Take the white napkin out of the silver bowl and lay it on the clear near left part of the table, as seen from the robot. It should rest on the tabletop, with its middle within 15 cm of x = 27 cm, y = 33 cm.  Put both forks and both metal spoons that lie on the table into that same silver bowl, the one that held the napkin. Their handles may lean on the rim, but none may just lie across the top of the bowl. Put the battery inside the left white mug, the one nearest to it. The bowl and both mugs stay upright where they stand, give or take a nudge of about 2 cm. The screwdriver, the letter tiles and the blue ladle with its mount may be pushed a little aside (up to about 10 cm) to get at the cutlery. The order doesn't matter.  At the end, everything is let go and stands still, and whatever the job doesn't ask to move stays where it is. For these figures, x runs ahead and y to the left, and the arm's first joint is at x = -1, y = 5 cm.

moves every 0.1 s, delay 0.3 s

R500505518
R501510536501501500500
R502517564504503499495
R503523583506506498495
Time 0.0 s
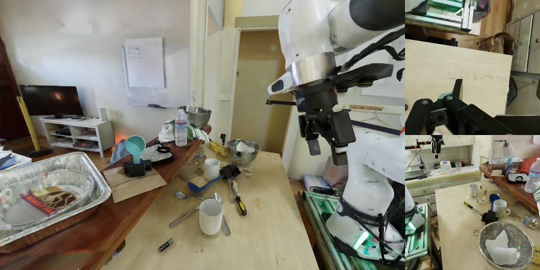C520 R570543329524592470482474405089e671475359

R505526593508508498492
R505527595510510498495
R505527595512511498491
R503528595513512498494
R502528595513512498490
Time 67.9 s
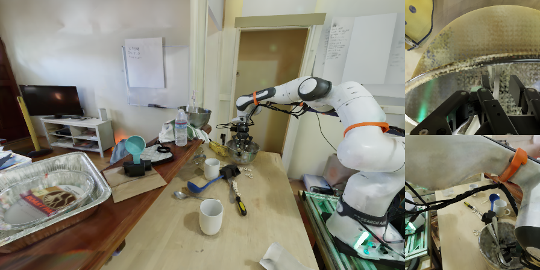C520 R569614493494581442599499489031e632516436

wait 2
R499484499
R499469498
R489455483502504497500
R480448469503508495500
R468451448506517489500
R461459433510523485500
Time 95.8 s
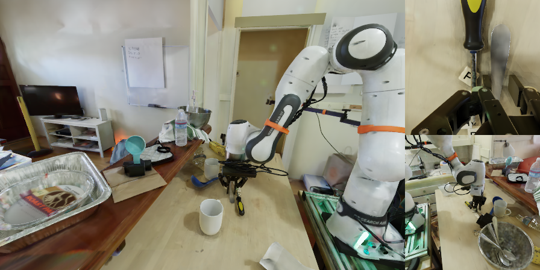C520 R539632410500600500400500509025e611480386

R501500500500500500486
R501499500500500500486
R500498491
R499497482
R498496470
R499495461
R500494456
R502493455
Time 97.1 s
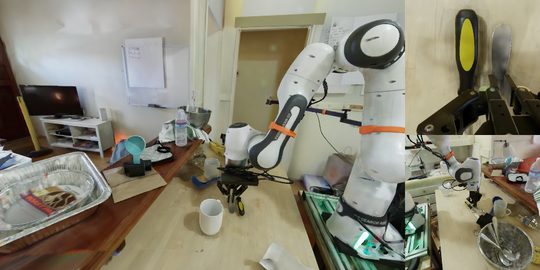C520 R535630394499600500400499507015e613477379

R527416527
R535416543495496498490
R539420553490494497490
R541429562483491497490
R540437566479489496490
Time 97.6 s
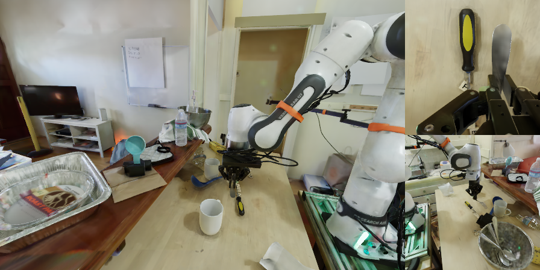C520 R538607401500600500400499509015e625472368

R538451569475488497490
R535462571474488498490
R532481574472487499490
R529497577472487499490
R526517578471487500490
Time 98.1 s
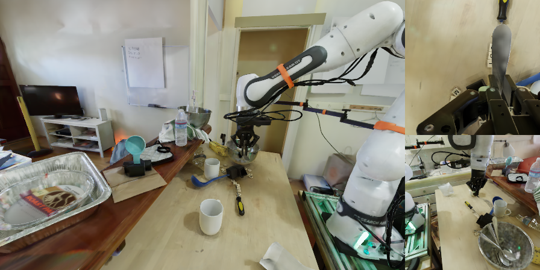C520 R556583428505598482400505498015e632471369

R525532579471488500490
R523539575475489500490
R521541571478490500490e461561591
R513536554485492500490e470552568
R506529538490494500490
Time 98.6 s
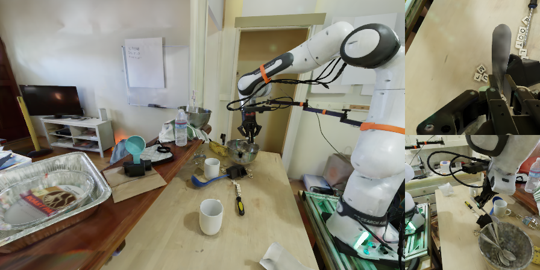C520 R571587457509589455401503484015e623479393

R497515519493496500490
R493502506495496501490
R494493500496497501490
R496491498497497501490
R498491497497498501490
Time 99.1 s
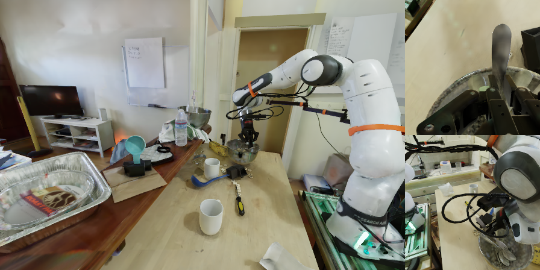C520 R576600472512583446402501480015e616492412

R499493496497498501490
R499496496498498501490
R499498497
R498500498
hold
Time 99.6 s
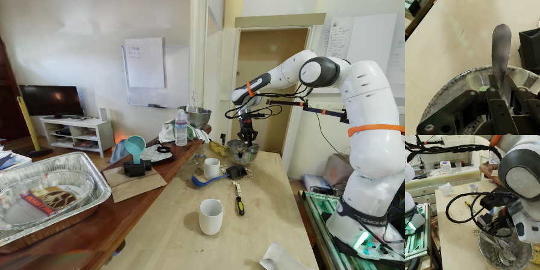C520 R575598472513583445403500478015e615493413

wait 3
R498511503
R498521505
R497527507
R497529509
R496522509501501501520
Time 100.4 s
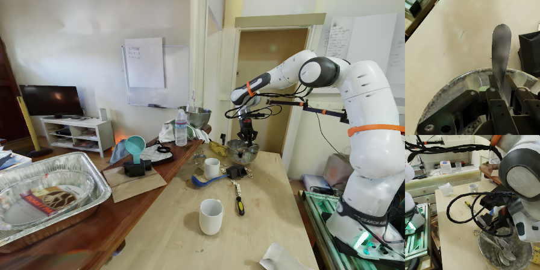C520 R575599471513582444403500477015e615494414

R497513508502501501520
R497506508502501501519
R497503507502501502510
R498503506502501501500
R498504505
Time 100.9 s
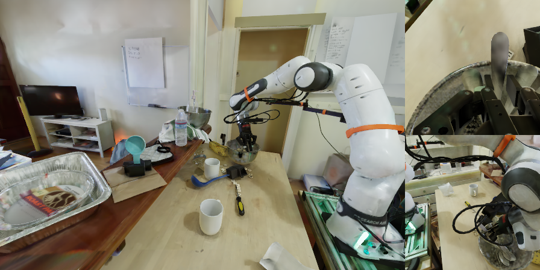C520 R575605472514581443403501476034e613497417

R499504504
R499504503
R499502502
hold
hold
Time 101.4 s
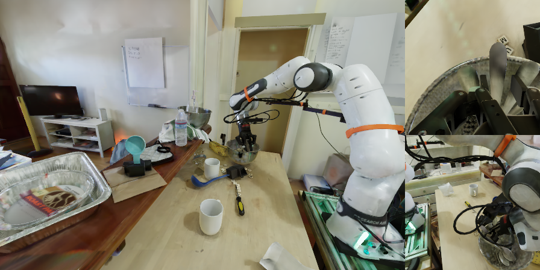C520 R574606473514582444403500477035e613498417

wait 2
R500483499501500501500
R500467499
R501445492510500503533
R504426484518500504533
R507424476520500504532
R510430469520501503523
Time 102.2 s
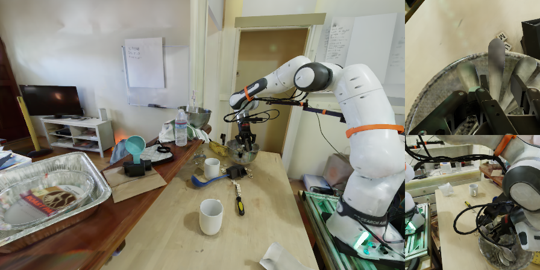C520 R573602475512584447403499477038e615494413

R513455470514500500514
R514480476509500498500
R513499484505500497500
R511508490502500496500
R510509493502500496500
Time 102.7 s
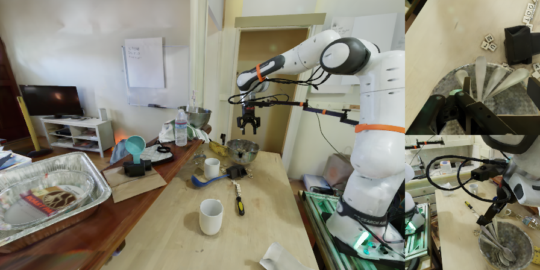C520 R572577471505593463403496477071e622481398

R509506495502500496500
R506502496502500497500
R503498496
R501496497
R501496498
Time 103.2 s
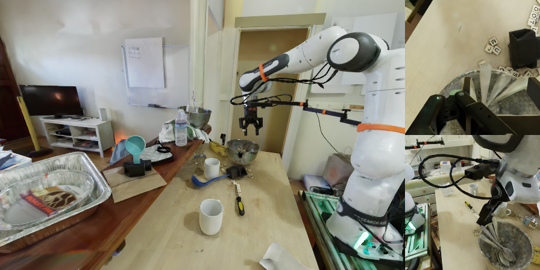C520 R575581469507593465403499477071e624479395

R501497499
hold
hold
R500502501
R500502502
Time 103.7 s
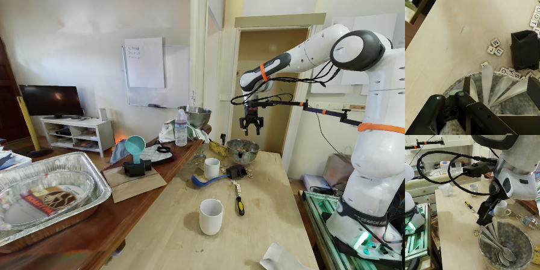C520 R575579468508594466403500477071e624478393

R500502502
R499501502
R499501502
R499501502
R499501502
R499501502
R499501502
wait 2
R499499501
R499498501
R499499501
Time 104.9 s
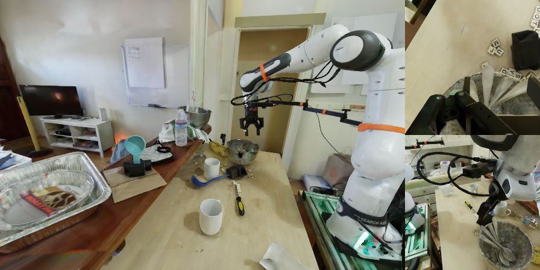C520 R575580468508594466403500477071e624478393

hold
hold
hold
hold
hold
hold
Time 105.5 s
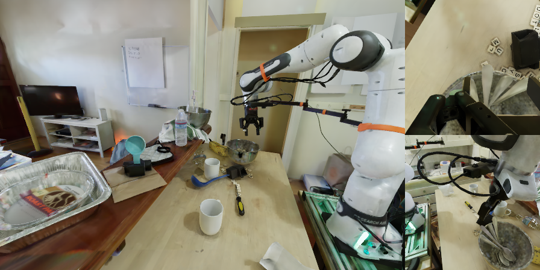C520 R575580469508594466403500477071e624478393

hold
hold
hold
hold
hold
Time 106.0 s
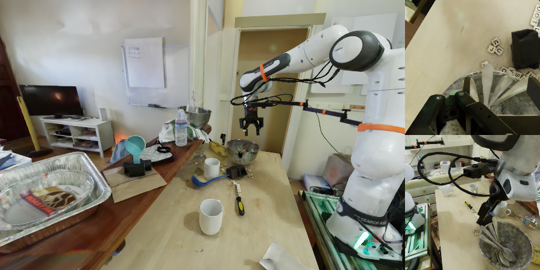C520 R575580469508594466403500477071e624478394

hold
hold
hold
hold
hold
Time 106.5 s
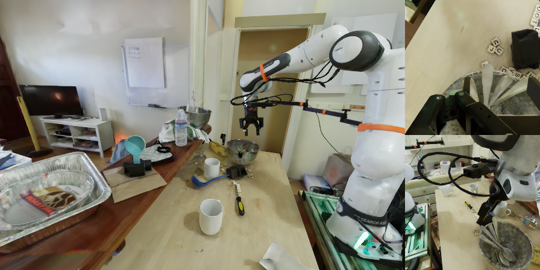C520 R575580469508594466403500477071e624478394

done
